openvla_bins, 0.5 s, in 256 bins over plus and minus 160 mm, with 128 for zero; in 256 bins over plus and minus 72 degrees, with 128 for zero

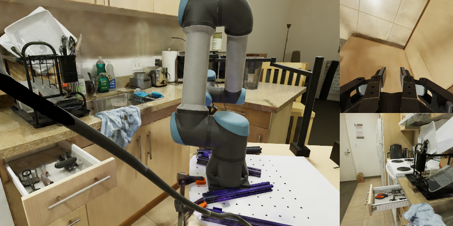R 214 14 1248, 8 71 70, -92 -21 32, 26. Camera 370, 0 -95 -31

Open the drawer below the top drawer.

43 143 51 127 109 131 77
